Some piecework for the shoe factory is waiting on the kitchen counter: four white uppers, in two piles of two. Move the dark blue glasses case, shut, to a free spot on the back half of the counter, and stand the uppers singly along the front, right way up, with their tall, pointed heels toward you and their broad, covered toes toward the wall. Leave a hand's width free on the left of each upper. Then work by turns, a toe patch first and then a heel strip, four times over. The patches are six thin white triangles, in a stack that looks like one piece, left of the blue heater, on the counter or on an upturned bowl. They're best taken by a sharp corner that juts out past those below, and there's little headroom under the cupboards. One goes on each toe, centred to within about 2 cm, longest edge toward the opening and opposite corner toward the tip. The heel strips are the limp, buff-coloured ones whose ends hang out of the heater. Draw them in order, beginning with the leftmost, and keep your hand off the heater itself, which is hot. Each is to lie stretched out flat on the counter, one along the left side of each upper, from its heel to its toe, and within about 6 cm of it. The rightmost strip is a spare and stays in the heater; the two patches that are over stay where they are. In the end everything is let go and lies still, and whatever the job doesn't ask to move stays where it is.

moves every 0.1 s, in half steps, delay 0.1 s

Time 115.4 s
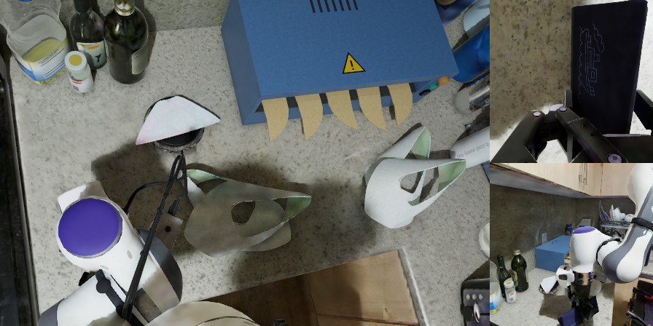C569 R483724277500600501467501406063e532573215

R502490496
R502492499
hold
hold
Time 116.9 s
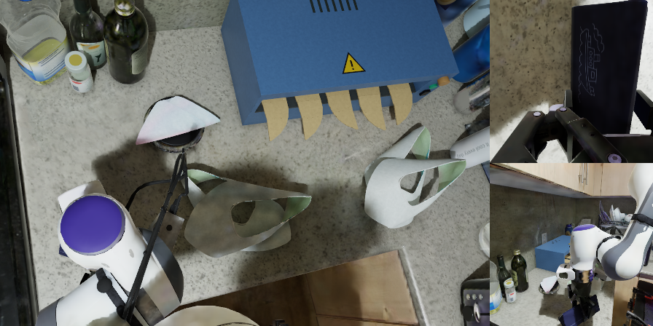C569 R483722277500600500471500404063e533573215

R459508598499476498490
R457514605499476498490
R454518604499474498490
R454520604499474498490
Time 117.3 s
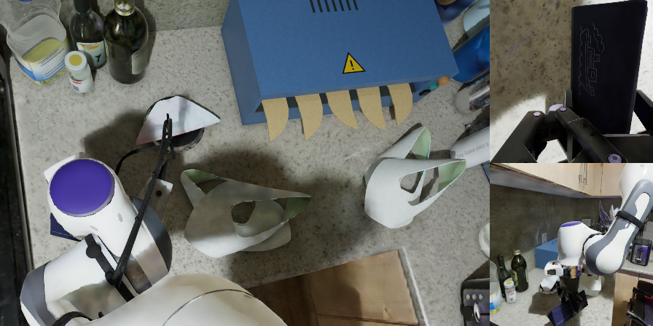C569 R478720290499600500482500402063e531576221

R454520604498472497490
R455518606499472496490
R456518607499472496490
R458518609502472496490
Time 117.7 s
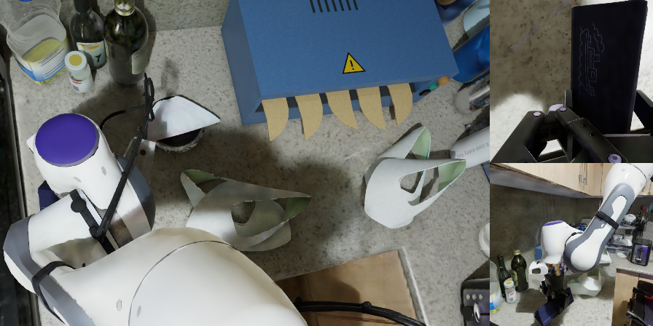C569 R471720303498600499495499400063e528582229

R460520610502472496490
R460520610502472496490
R460520610501472494490
R459526611501472494490
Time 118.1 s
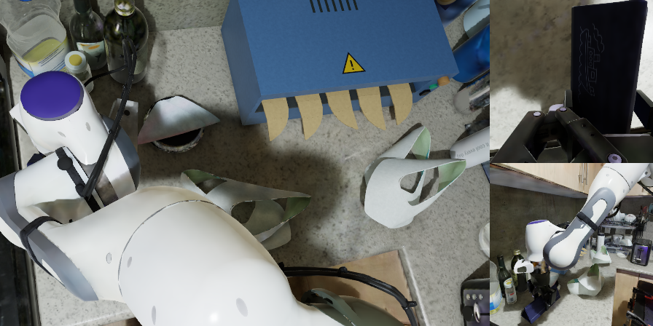C569 R466720316498600500508500400063e525589236

R459532611501472494490
R465556599502476496490
R472572584502480496490
R481570563501486494490
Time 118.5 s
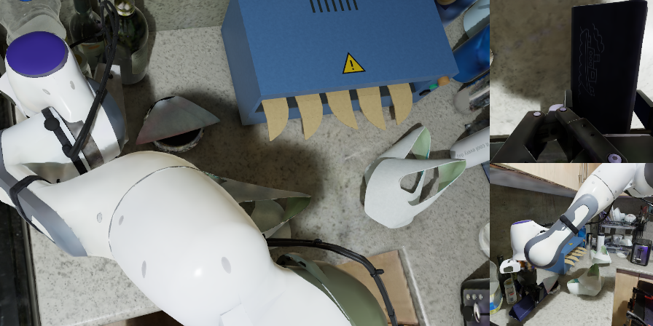C569 R461723328498600500520500402063e522598244

R489572543501492494490
R494564529501496494490
R498558521
R500550517502496496490
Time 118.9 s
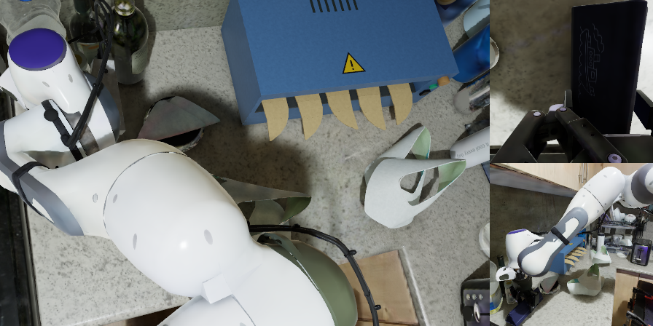C569 R459731331498600498522498402063e520606248

R500544517505496497490
R500536517505498497490
R498534518505498497490
R498534518505498497490
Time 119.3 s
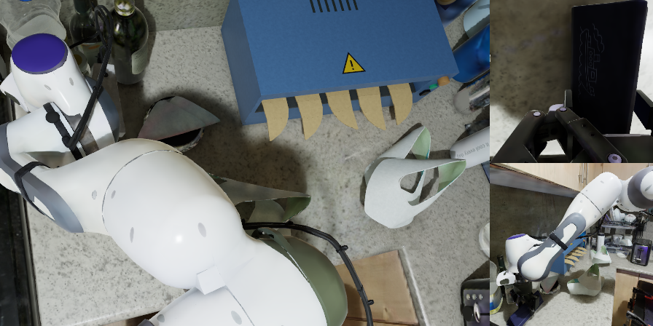C569 R459735331499600497522497403063e520608250

R498536518506498498490
R500538517508498497490
R500534517508498497490
R500528517508498497490
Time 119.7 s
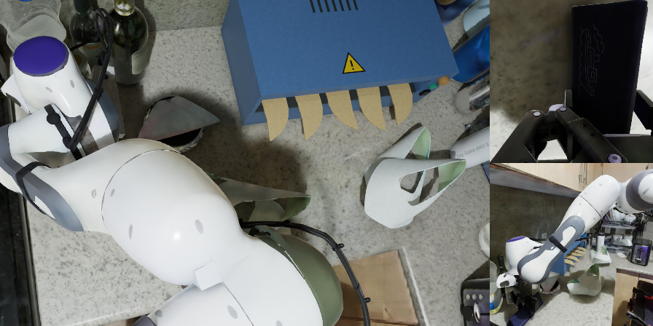C569 R459738331499600497523497403063e519610250

R500522517507498495490
R501518519507498495490
R500518517507498495490
R502518516505498497490
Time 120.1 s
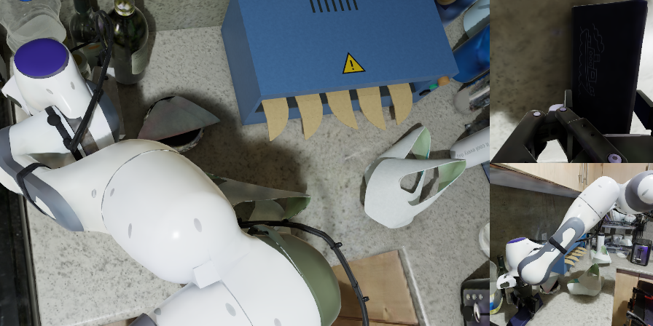C569 R459738332499600498523498403063e519611251

R499518513
R500514510
R497508507
hold
